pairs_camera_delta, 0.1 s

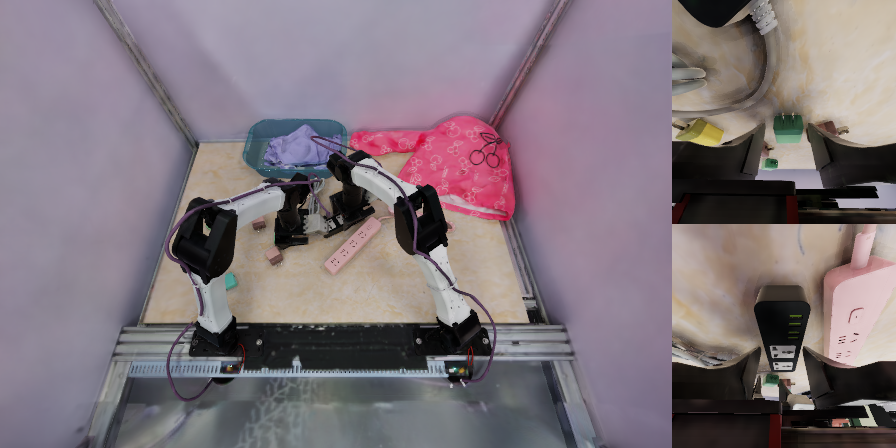R 21 -17 957, 3 49 87, 47 76 -45, 68. L -167 43 943, 3 50 87, 4 87 -50, 66. Camera 856, -3 -49 -87

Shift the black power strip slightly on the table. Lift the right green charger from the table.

R: grip=-3 | L: position x=+0 y=+0 z=+0 grip=-4
